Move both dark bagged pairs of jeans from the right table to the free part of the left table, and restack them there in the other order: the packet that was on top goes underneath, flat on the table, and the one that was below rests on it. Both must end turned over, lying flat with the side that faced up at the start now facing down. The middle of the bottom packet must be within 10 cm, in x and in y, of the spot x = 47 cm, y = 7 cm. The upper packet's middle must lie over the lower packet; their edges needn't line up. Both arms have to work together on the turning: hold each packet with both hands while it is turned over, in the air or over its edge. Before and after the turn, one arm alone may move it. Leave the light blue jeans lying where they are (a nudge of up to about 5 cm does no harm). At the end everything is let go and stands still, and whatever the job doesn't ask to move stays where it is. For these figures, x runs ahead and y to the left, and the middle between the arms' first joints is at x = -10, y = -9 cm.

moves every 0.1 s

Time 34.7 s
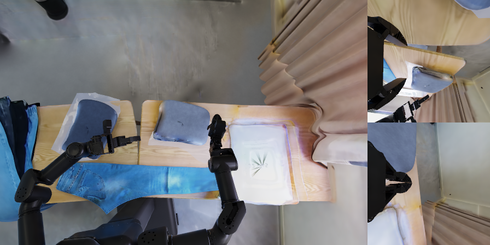C583 R554783291514562577598501481000e546706170 L441781258570570513569429513094e338726195

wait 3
R499515503500499499500 L500504500
R499529507 L501509500
R499524504 L500509499
R493515503500499499500 L500511497
R486512505 L501512498
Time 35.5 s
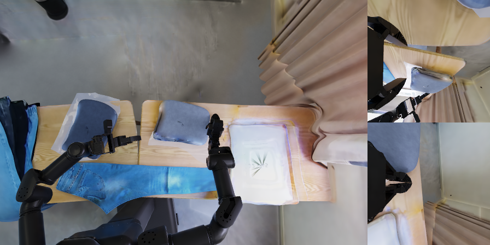C583 R552792294514561578598500483000e544712172 L441784259570570514568428513094e339727195

R472511507500495500500 L501515497
R467503510500492500500 L501514497
R472503507499494501500 L500510498
R471502507499494501500 L501510498
R467502508500492500500 L501512498
